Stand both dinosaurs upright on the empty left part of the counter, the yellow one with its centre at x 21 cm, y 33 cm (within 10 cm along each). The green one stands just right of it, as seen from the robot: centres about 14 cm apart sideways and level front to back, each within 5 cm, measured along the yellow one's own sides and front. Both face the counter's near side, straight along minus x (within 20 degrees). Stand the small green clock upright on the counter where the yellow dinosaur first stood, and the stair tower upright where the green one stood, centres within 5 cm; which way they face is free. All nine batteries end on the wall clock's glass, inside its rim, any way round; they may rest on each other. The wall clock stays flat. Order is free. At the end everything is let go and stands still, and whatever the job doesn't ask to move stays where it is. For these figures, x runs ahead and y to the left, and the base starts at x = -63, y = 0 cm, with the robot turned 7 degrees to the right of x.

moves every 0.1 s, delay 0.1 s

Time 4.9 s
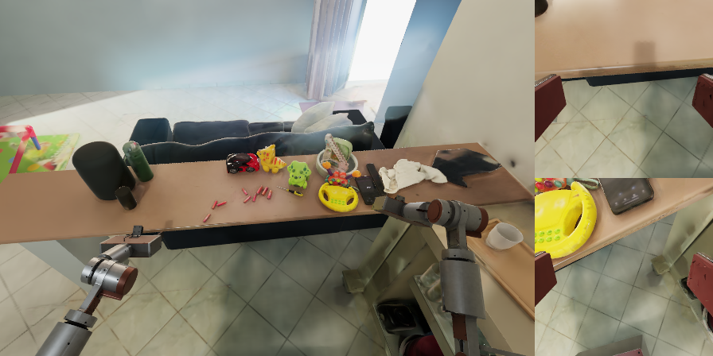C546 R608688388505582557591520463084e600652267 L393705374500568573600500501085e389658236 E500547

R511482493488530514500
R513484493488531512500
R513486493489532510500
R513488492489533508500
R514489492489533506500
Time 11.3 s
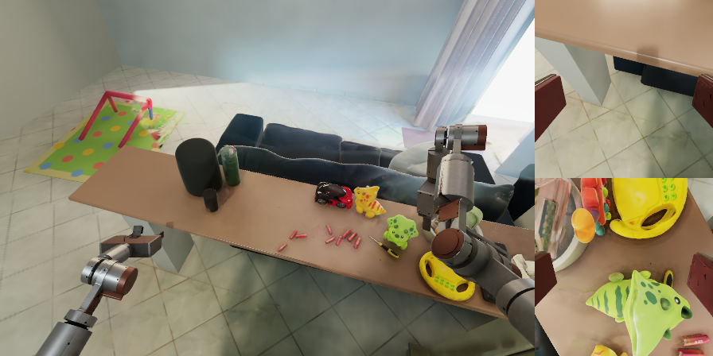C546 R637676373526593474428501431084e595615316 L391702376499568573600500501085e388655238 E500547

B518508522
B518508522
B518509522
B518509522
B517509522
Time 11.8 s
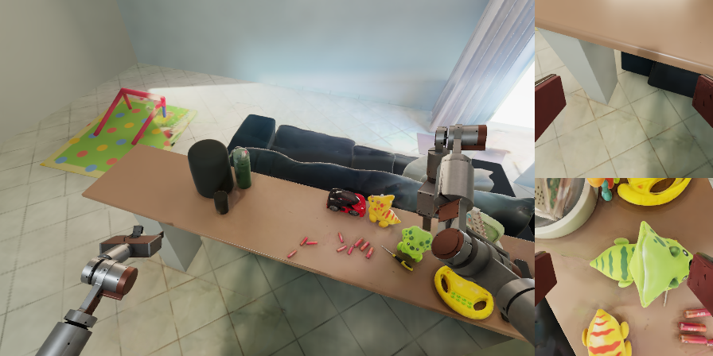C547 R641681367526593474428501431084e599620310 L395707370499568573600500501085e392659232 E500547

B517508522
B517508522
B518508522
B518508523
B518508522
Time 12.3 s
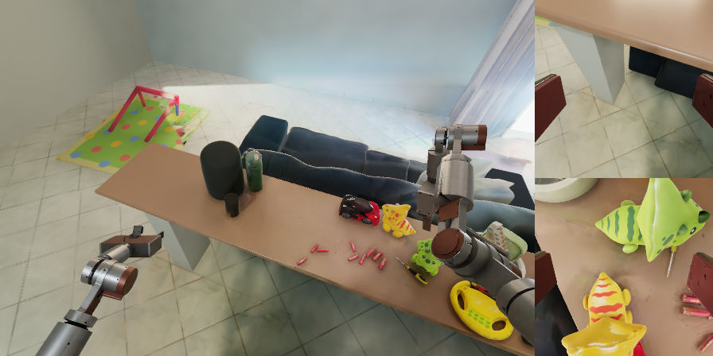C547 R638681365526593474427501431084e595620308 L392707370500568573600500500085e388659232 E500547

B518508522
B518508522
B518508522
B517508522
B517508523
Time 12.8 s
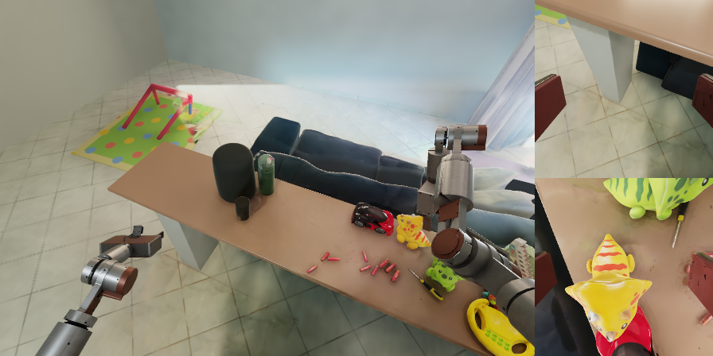C546 R636680372526593474428501431084e594620315 L391706375499568573600500501085e388659237 E500547

B517508523
B518508522
B518508522
B518508522
B518508522
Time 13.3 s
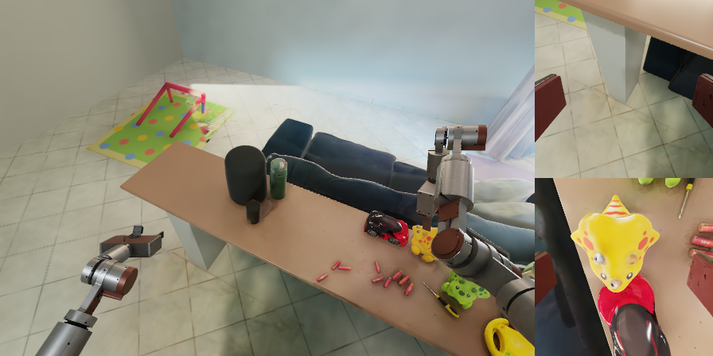C547 R640680371526593474427501431084e597619313 L394705375500568573600500501085e390658237 E500547

B513506517
B509504511
B505502506
hold
hold
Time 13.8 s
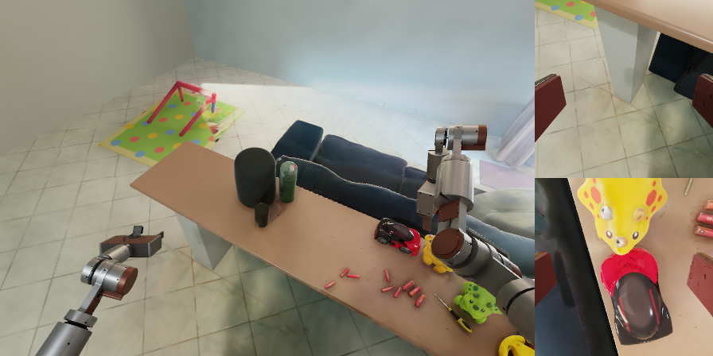C546 R638684370526593474427501431084e596624313 L393710374500568573600500501085e389663236 E499547

hold
hold
E257525
E257525
E302509
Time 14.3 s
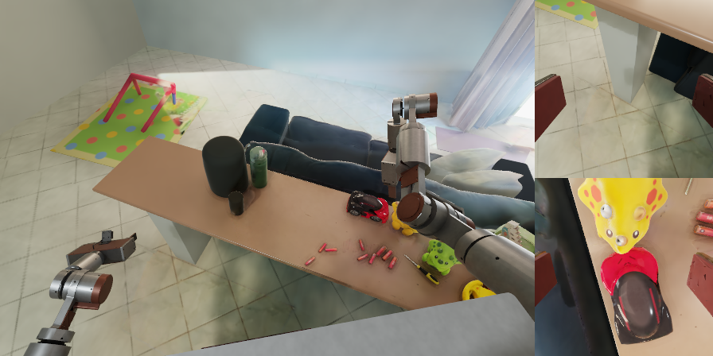C550 R614680388529593478439501421084e581620325 L371706355489568573599500516085e388659218 E491550

E372501
E443501
E487500
hold
hold
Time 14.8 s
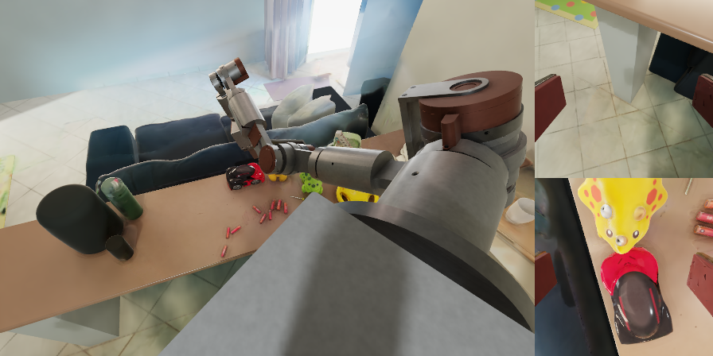C551 R493683428536593503504501400084e508623358 L328709246444568548565500576085e430662152 E451552

R508514501
R516527501
R519536501500499499500
R519541501
R518541500
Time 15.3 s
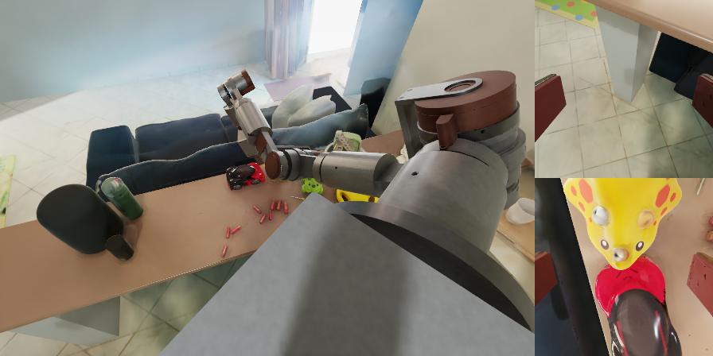C551 R498695428537593503506501400084e512628357 L328709246444568548565500576085e430662152 E451552

R516537500
R512527501
R508518500
R504508500500500500460
R501502500500500500460
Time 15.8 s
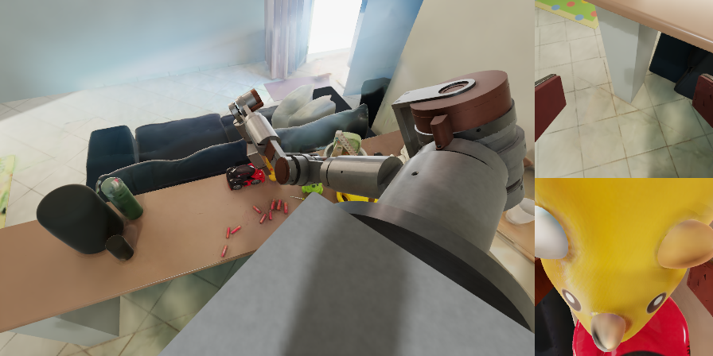C551 R505710429537593503506501400076e518632357 L328709246444568548565500576085e430662152 E451552

R500501500500500500460
R500500500500500500460
R500500500500500500460
hold
R499484500500498501490
R497468499500496501490
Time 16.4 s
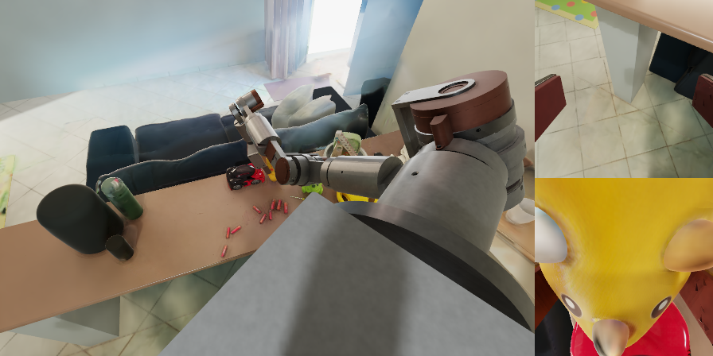C551 R505709429537593503507501400067e518632356 L328709246444568548565500576085e430662152 E451552

R484459490498490503490
R473454482497484504490
R463461475498480504490
R455471469497477505490
R451481467497475505490
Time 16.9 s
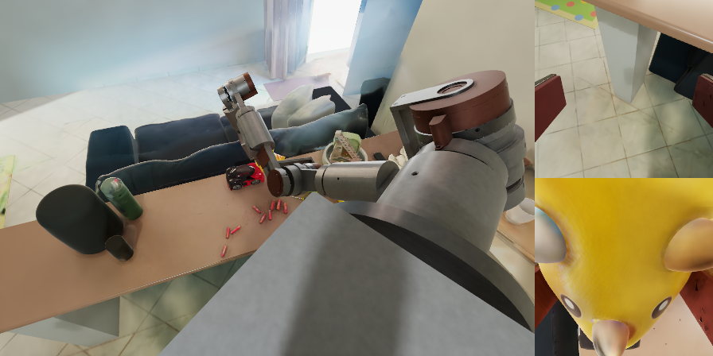C551 R492689421529595508533498406067e513634348 L328709246444568548565500576085e430662152 E451552

R450486467498474504490
R449491465499472504490
R448495465500471504490
R447499464500470503490
R448501465501470503490
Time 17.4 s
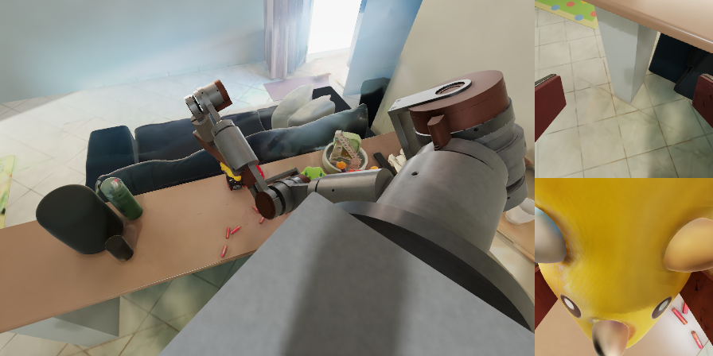C551 R465683402516597517577499436067e506635334 L328709246444568548565500576085e430662152 E451552

R448504465502469502490e499505484
R448506465503469501490e500505488
R450509467504471501490
R450511466505473500490
R449515465505474500490
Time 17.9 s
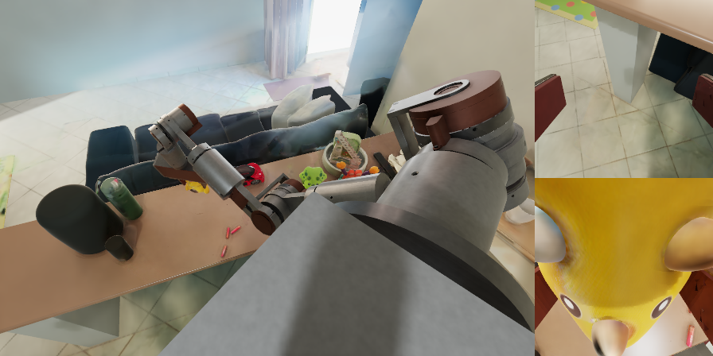C551 R437687384500596527599503488067e504637325 L328709246444568548565500576085e430662152 E451552

R451518467505476500490e494497496
R453524469505479499490e493495500
R456529472505481499490
R470529481504486499490
R484527488503491499490
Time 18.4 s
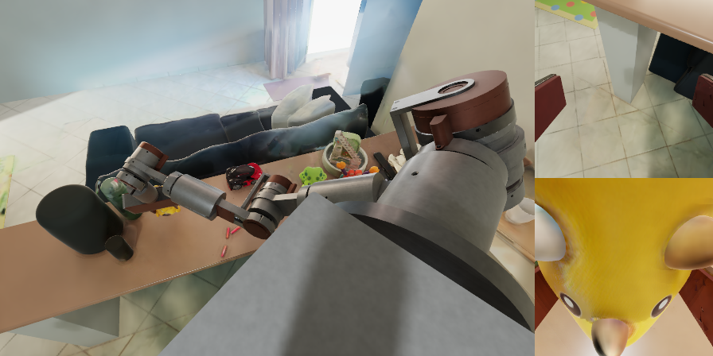C551 R413700368489594533596501528067e500634322 L328709246444568548565500576085e430662152 E451552

R494515496501496500490
R498503499e502501505
Re502501505
hold
hold
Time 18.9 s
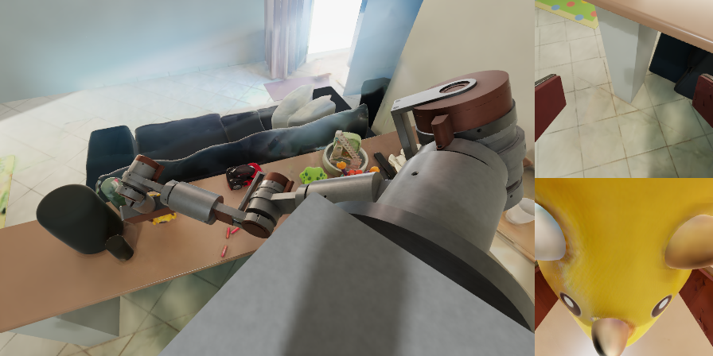C551 R409705365487593534594501534067e499633322 L328709246444568548565500576085e430662152 E451552

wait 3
R501507500
R501513499
R501512499500499500490
R501509499
R501505500500500499518
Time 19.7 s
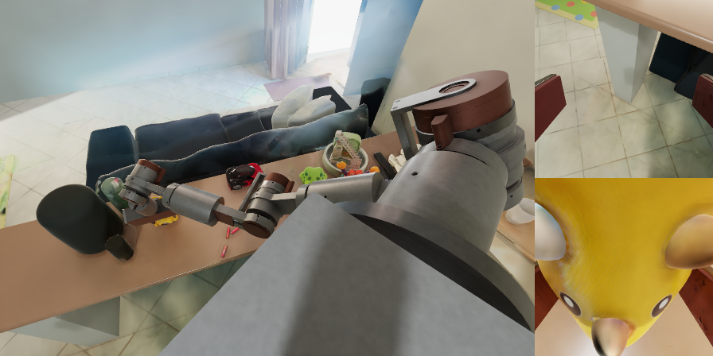C551 R410709365487593534594500534067e499634322 L328709246444568548565500576085e430662152 E451552

R500501500500500499518e501499508
R499499500500500500512e502501508
hold
hold
hold
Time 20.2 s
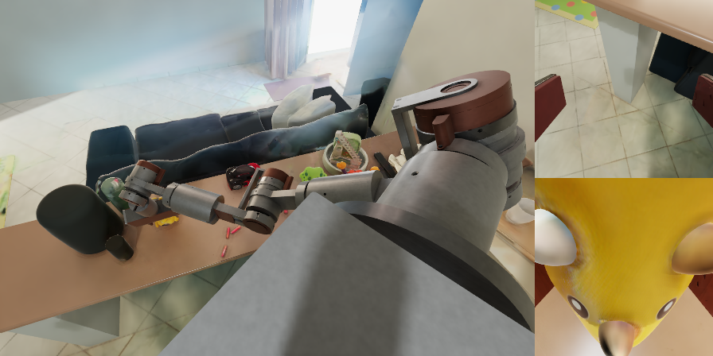C551 R410710366487593534594500535084e500634323 L328709246444568548565500576085e430662152 E451552

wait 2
R503485494
R505470489
R521467492500501500500
R538467496500502500500
R553477503500504500500e539529509
R561485508500505500500e544529513
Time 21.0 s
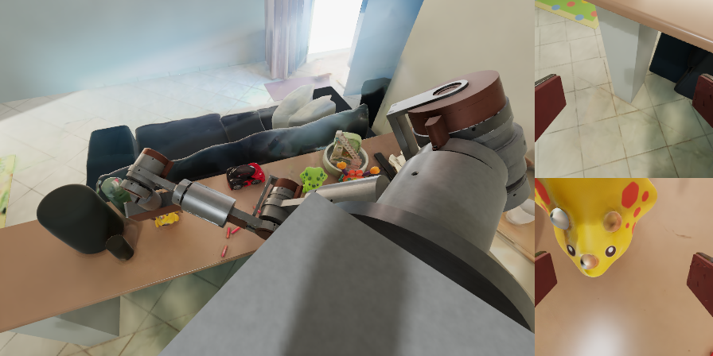C551 R421694363488593534595501532084e509641322 L328709246444568548565500576085e430662152 E451552

R564491512500505499500
R564492513499505500500
R562493514499506500500
R565496515500506499500
R563497515500506500500
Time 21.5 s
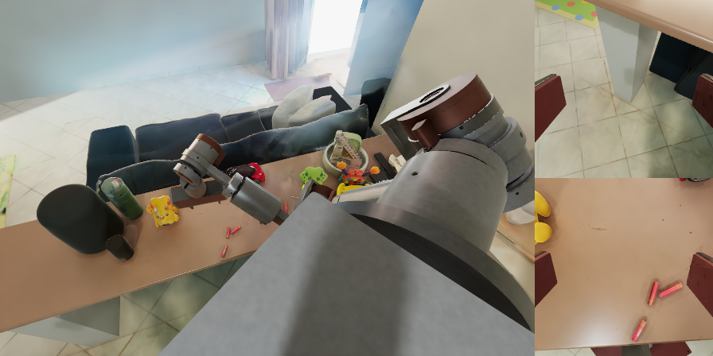C551 R454689369491593535597501522084e532654326 L328709246444568548565500576085e430662152 E451552

R564499515500507500500
R565499516500507499500
R564499516500506499500
R562499516500506500500
R564500516500507500500
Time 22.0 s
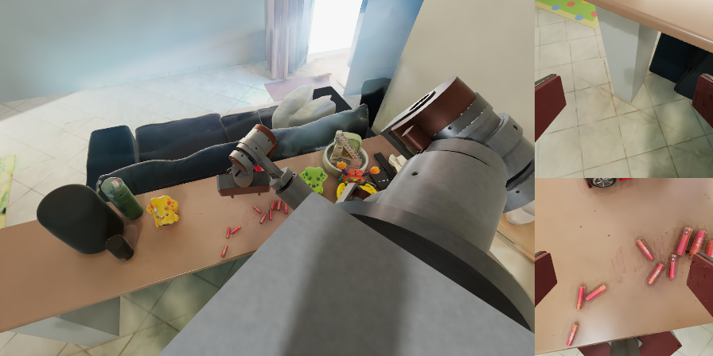C551 R488687378495593536599501510084e556659329 L328709246444568548565500576085e430662152 E451552

R565500516500506500500
R564501516500506499500
R564501517500506499500
R563501517501505500500
R563502516501504500500
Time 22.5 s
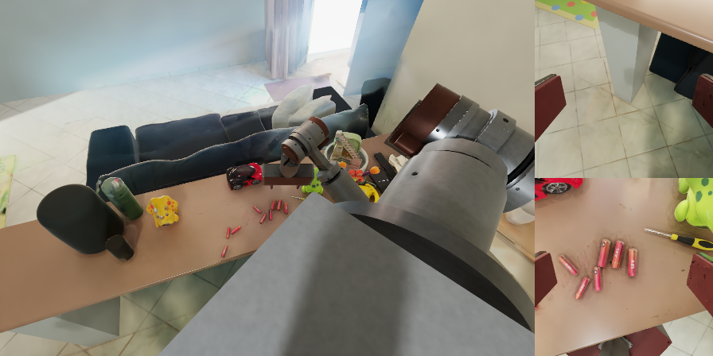C551 R518687386500593536600500500084e581659329 L328709246444568548565500576085e430662152 E451552

R564503516500504499500
R551502513500503499500
R539501510
R520501504
R506500501
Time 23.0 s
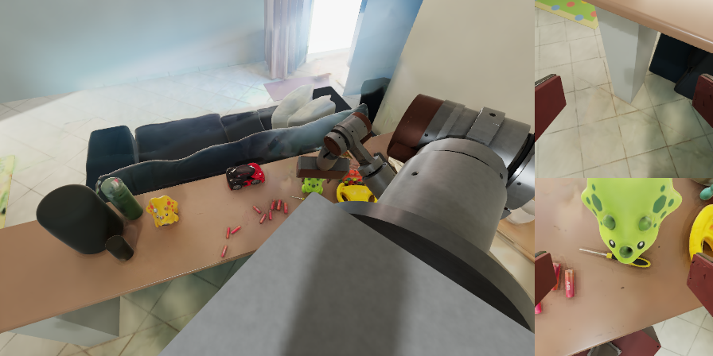C551 R548688394502593537600500494084e606652324 L328709246444568548565500576085e430662152 E451552

hold
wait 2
R498512503500502500500
R497525508499503500500
R499532511499503500500
R500535513
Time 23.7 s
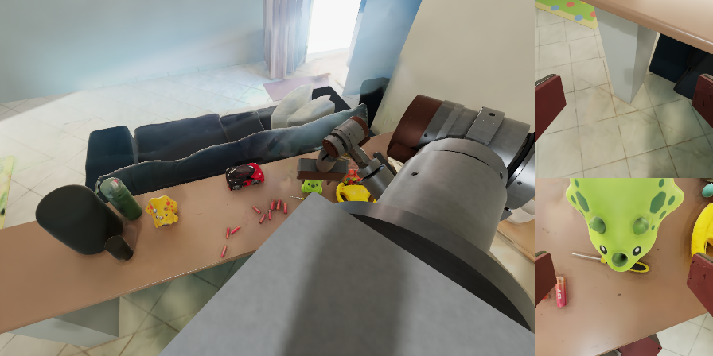C551 R548693396503593536600500492084e606652323 L328709246444568548565500576085e430662152 E451552

R501532511
R502528509
R501520507
R500513505
R500507503500501500460
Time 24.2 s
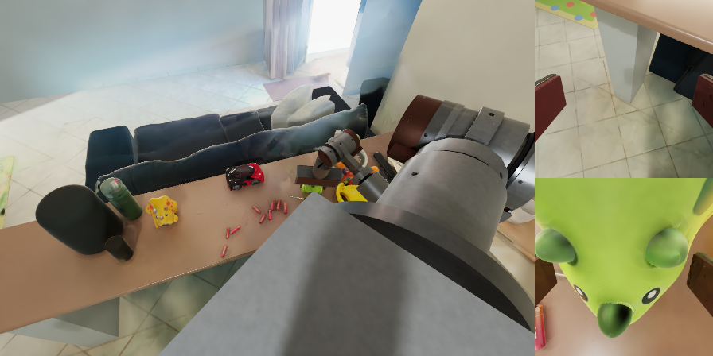C551 R548709402503593536599500490084e605653321 L328709246444568548565500576085e430662152 E451552

R500502501500501500460
R500500500500500500460
R500500500500500500460
R500500500500500500460
hold
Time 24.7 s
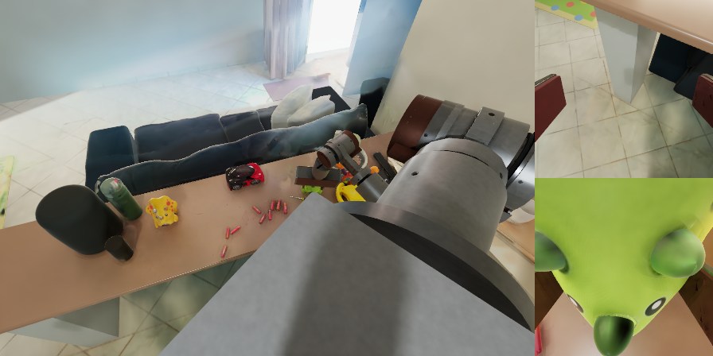C551 R548710402504593536599500490067e604654321 L328709246444568548565500576085e430662152 E451552

R495487499
R489474497500499500490
R470472493500497500490
R453475489500495500490
R442479488500494501490
R441484487499493501490
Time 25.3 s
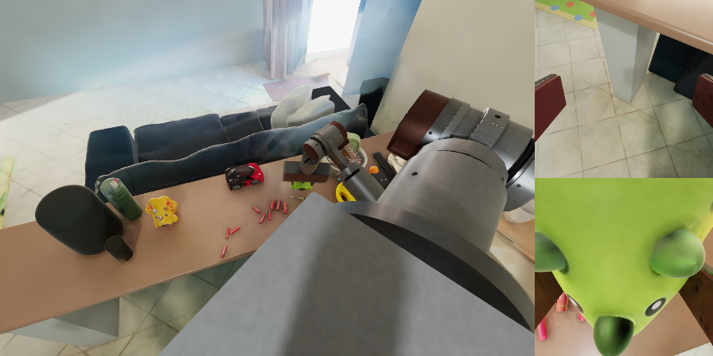C551 R533699398502593536600500495067e593656326 L328709246444568548565500576085e430662152 E451552

R439486487500492501490
R440488486500492500490
R439490485500492500490
R439492486500492500490
R439495486500492500490
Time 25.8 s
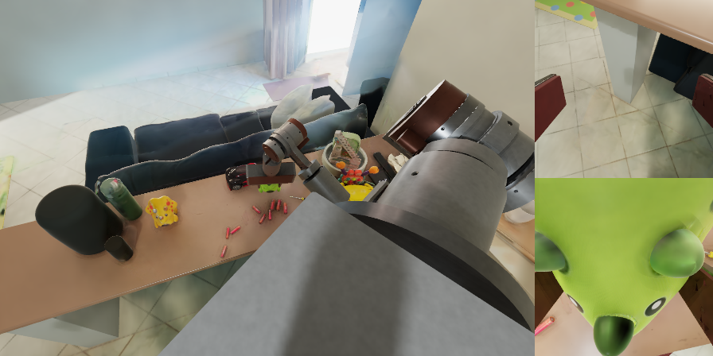C551 R501693391497594535600500509067e569659332 L328709246444568548565500576085e430662152 E451552

R438496486500491501490
R440498486500491501490
R439499485501492500490
R439502485501493500490
R439505485500493501490
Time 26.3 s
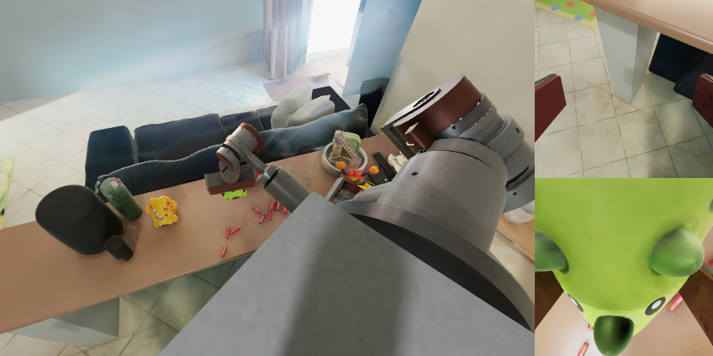C551 R470693383492594534597500524067e545657332 L328709246444568548565500576085e430662152 E451552

R441513486500493501490
R445520486501494500490
R462523490501496500490
R480524495
R493514498
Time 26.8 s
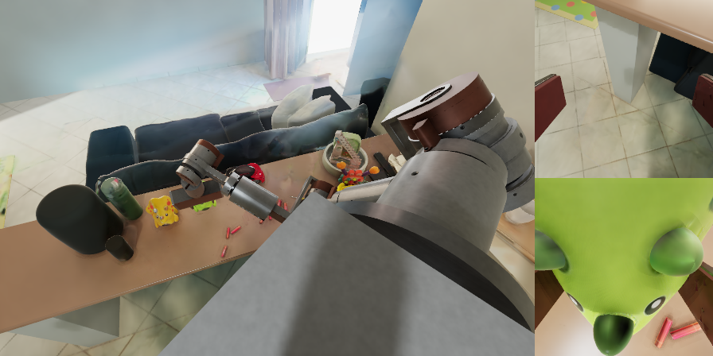C551 R444701376487593534594500534067e529652329 L328709246444568548565500576085e430662152 E451552

R499503499
hold
hold
R500507500500499500490
R500514500
R500513500
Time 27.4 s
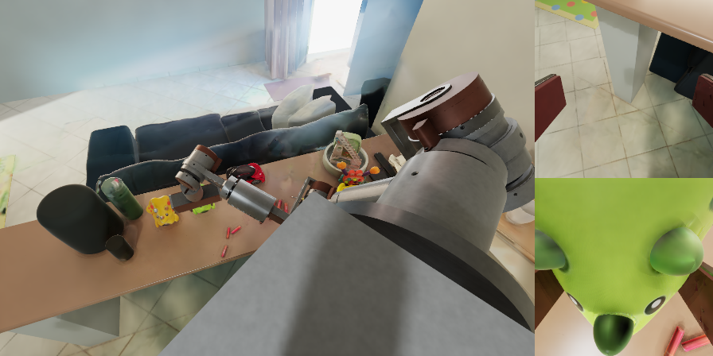C551 R443706376487593534594500534067e529652329 L328709246444568548565500576085e430662152 E451552

R500509500
R500505500500500500518
R501502500500500500518
R500500500500500500512
hold
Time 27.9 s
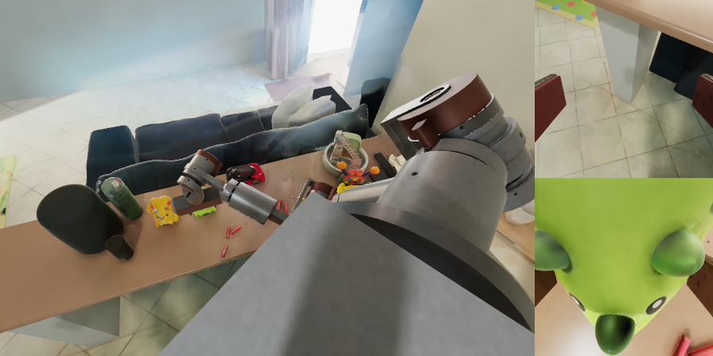C551 R443710376487593534594500535084e530653328 L328709246444568548565500576085e430662152 E451552

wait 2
R503485495
R505470489
R518461496499497500500
R530457505499495500500
R542466518500495500500
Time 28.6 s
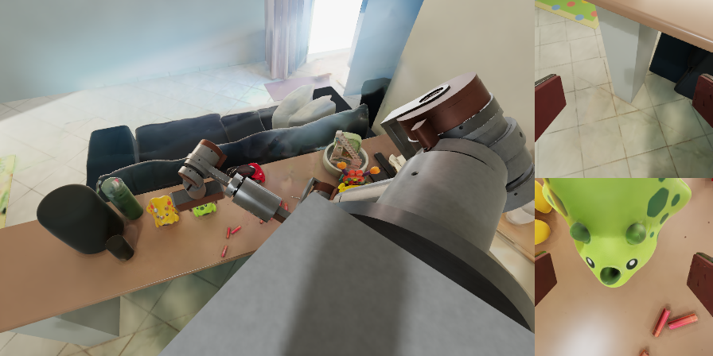C551 R448697374486593533593501537084e533654330 L328709246444568548565500576085e430662152 E451552

R549474526500494500500
R553479529500494500494
R554483530500493500494
R556485531500492500492
R555487530499492500494
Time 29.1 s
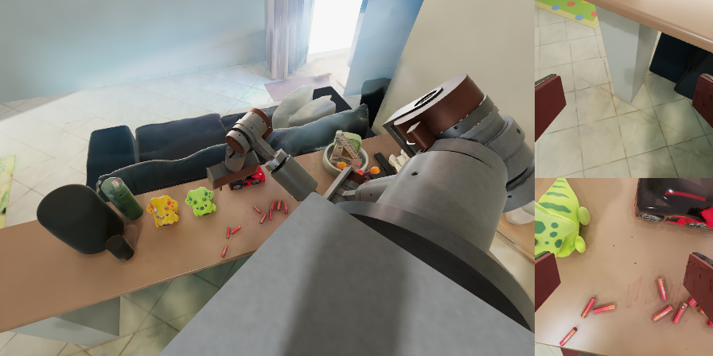C551 R474683388481593531587501549078e553655341 L328709246444568548565500576085e430662152 E451552

R556488530500492500493e547495517
R556489530500491500494e549493514
R557491530500492500492
R558491530500491500494
R558492529500491500492
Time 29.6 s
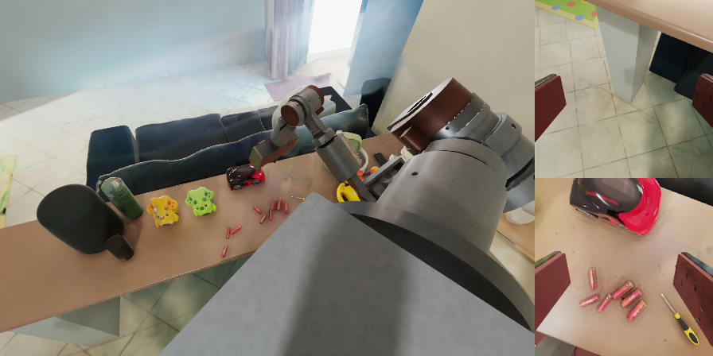C551 R504677404476594526577502564065e580651350 L328709246444568548565500576085e430662152 E451552

R557492527500491500493
R558493527501491500492
R559493526501491501494
R559494525501491501492
R560494525501492501494
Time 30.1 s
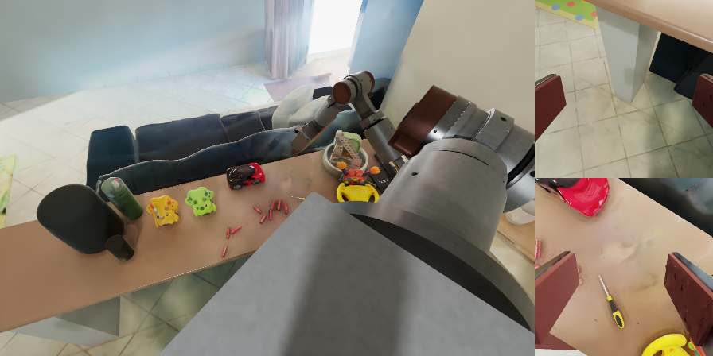C551 R534673418470593522564502577052e608641352 L328709246444568548565500576085e430662152 E451552

R559494524500492501500
R559496523500492500500
R560496522501493500500
R561495522501494501500
R561497520500495501500
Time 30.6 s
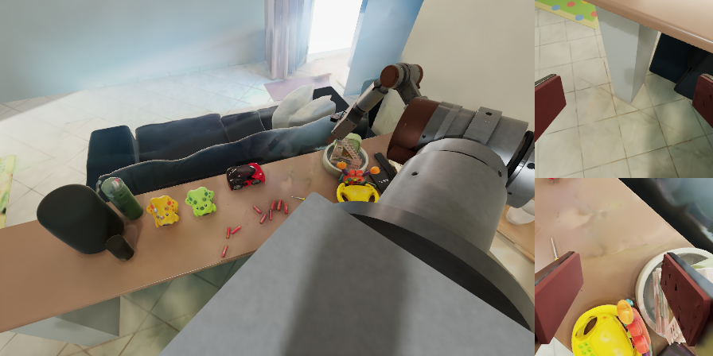C551 R563671430466592519551501586049e627629350 L328709246444568548565500576085e430662152 E451552

R559497519500495501500
R548497515500497500500
R535497510501498500500
R519498505
R505500501
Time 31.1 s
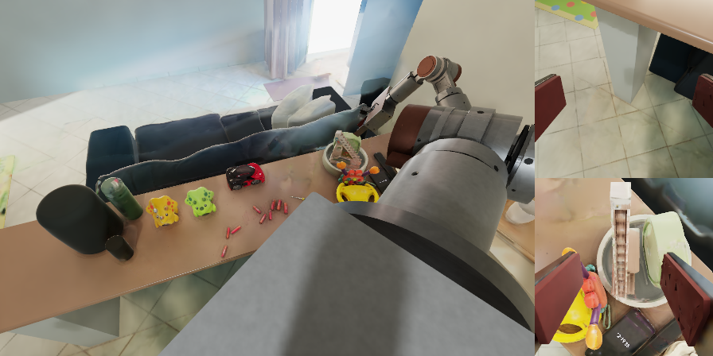C551 R591669440464592517544501590049e635621349 L328709246444568548565500576085e430662152 E451552

hold
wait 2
R494513499
R489526498
R486534501
R484538505
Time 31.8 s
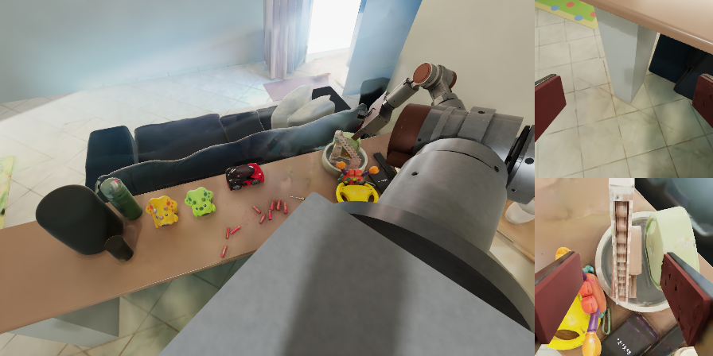C551 R589674439463591517544500590049e634622348 L328709246444568548565500576085e430662152 E451552

R484536507
R486532507
R490523505
R493515503
R496507501500501500460
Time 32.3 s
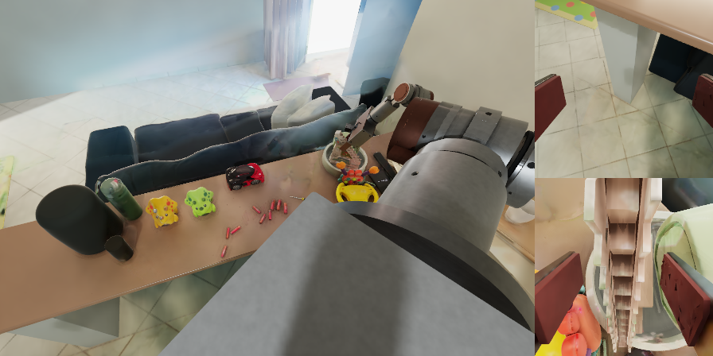C551 R582692442463591517544501590049e626630349 L328709246444568548565500576085e430662152 E451552

R499502500500501500460
R500501500500500500470
R500500500500500500483
R500500500500500500483
R500500500500500500483
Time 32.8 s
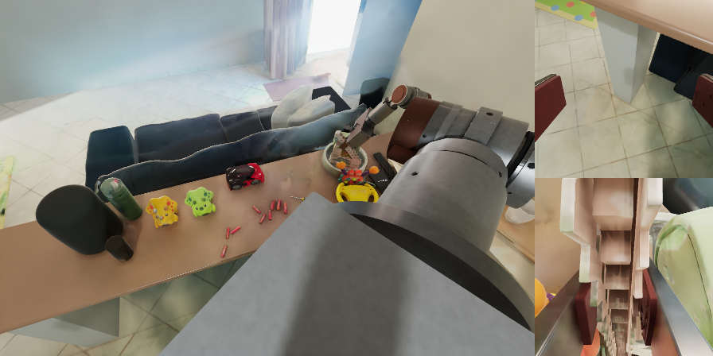C551 R581693443464591518544500590018e625630350 L328709246444568548565500576085e430662152 E451552

R496484501500499500490
R493468502
R476459505500497501490
R460458506500496501490
R448462500501495501490
R444470492501494502490
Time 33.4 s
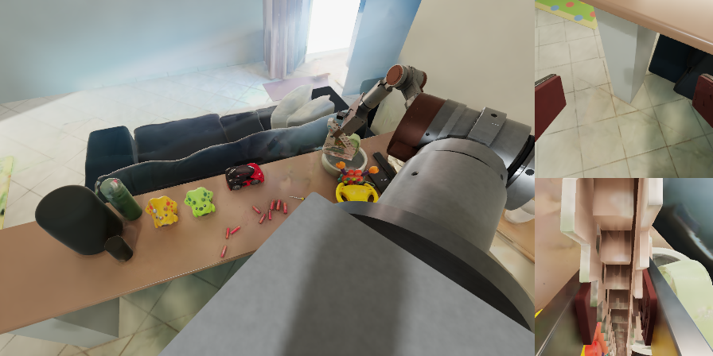C551 R568676444462591516540501591018e623628356 L328709246444568548565500576085e430662152 E451552

R448484474501494502490
R453494461501494502490
R469513452501495502490
R480526447501495502490
R491541453500495502490
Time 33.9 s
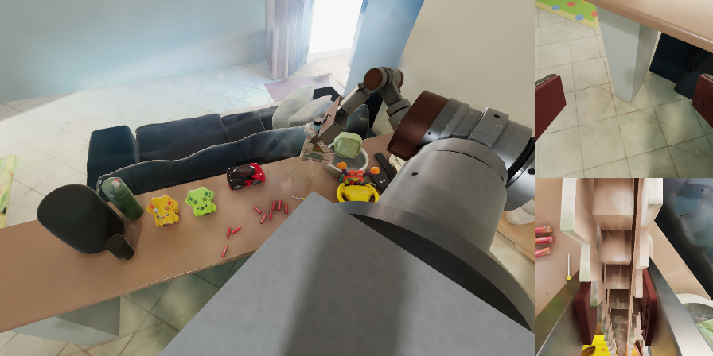C551 R545674425457589513530500595018e618635351 L328709246444568548565500576085e430662152 E451552

R498551462500496501490
R501545476500498501490
R501536489500498501490
R501519496
R501504499
